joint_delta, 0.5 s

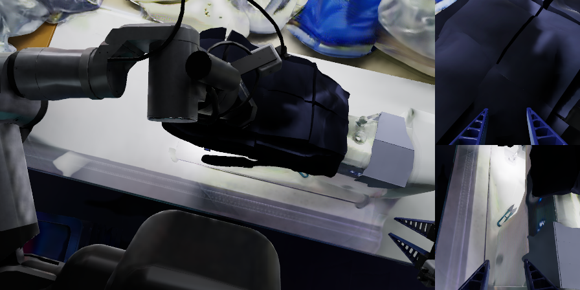R joints 66 -89 -39 -98 17 -63 -63, 255 -385 250, 35 74 -57, 85 1 53, 35. L joints -101 53 -60 -105 89 75 59, 411 -29 360, 33 -40 -86, -77 -64 0, 39. Camera 121 -33 1070, 26 6 -96, 23 -97 1

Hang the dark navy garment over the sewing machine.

R500500500500500500500501 L450552550508588572526502
